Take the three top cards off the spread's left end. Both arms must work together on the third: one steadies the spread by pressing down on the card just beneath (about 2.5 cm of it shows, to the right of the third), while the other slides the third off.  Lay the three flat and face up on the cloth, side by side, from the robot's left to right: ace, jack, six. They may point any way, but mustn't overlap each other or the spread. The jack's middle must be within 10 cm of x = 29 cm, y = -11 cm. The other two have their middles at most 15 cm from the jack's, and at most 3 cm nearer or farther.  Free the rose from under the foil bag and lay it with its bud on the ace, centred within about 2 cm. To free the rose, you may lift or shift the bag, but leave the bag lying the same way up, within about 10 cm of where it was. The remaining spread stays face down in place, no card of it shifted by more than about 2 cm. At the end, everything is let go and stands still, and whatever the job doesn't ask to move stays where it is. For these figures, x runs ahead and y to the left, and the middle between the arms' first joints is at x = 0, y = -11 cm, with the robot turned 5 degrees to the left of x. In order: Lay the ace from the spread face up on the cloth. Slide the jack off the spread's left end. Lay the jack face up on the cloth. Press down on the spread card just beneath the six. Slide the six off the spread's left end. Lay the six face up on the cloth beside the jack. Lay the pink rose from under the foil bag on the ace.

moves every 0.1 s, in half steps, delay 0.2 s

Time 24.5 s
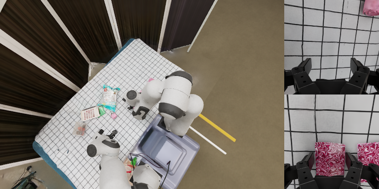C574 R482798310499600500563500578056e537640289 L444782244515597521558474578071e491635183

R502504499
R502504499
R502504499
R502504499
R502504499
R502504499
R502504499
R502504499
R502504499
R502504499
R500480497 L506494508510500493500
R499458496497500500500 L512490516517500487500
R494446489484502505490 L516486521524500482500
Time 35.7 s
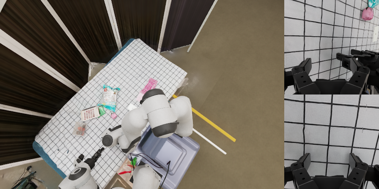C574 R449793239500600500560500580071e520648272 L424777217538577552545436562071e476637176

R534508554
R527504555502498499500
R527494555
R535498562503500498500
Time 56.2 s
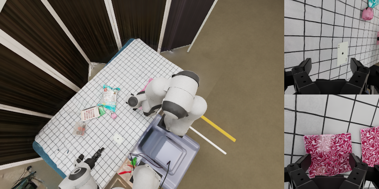C574 R494796314510598518549480585071e542638289 L424777217538577551545436562071e476637176

R486496488483500508500
R487496493488500507500
R488494491489500506500
R489496489489500506500
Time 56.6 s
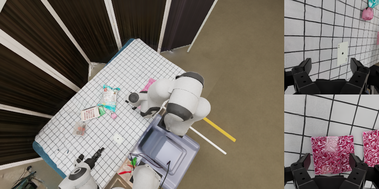C574 R491793313505599509550490586071e546637287 L424777217538577551545436562071e476637176

R489494489488500507500
R490494490489500506500
R497496492
R499498496
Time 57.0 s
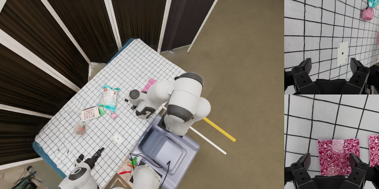C574 R488792311500600501550499586071e545636286 L424777217538577551545436562071e476637176

hold
hold
R502496503495500504493 L520504523500502503495
R503496508489498506493 L540506545498504504495
R503494510486498508495 L552508561496504505500
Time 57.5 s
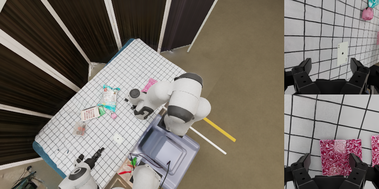C574 R488792311500600500550501586071e545636286 L424777217538577551545436562071e476637176

R501496504491500504500 L531502537
R498496501491498504493 L526502531497500502494
R502496503489498506493 L535504539497502502494
R502494509486498508495 L552506558495502504500
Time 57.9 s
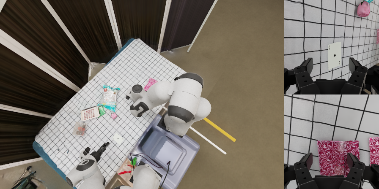C574 R488792313495600492549509586063e546636285 L432778227538579549549438562064e481636178

R499494508491498504500 L532502538
R499496506491500504493 L526502531496500505495
R501496504489500506493 L532502538498502504495
R503496510486498508495 L552506558495504504500
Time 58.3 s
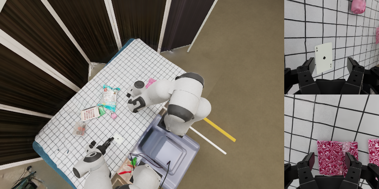C574 R488791314492599485548517586056e546636286 L440779236537580547551441563058e484635180

R500496507491498504500 L534504537
R499498506491498504493 L523502530498500504494
R501498504489498506493 L532504538498502504494
R501496512486500508495 L551506557496504505500
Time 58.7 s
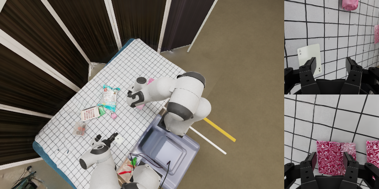C574 R489790316488597478546525585049e547636287 L447780245536582544553443563053e486635182

R500498510492500506500 L534506537495502504500
R500498503491498504493 L524506532497500502494
R500498503489498506493 L530506540497502502494
R501496512486498508495 L548508559495502504500
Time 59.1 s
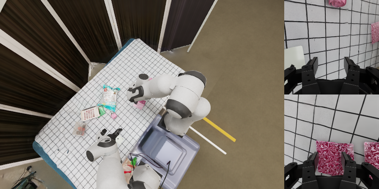C574 R489790317484594471545533583042e547637289 L455781253535584541556446563047e488636185

R501498512492500506500 L532506538
R499500506491498504493 L524504532498502504495
R498496504489498506493 L530504540498502504495
R500496510485500507495 L548506559495504504500
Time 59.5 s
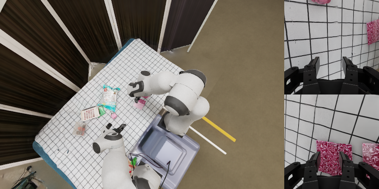C574 R490789319481591464543541581035e546637291 L463782262534586539558448563042e489636188

R502498509491500504500 L532506538
R499498506491498504494 L523506533497500502494
R498496504490498507494 L528506539498502504494
R501496512486498508495 L549508558496504505500
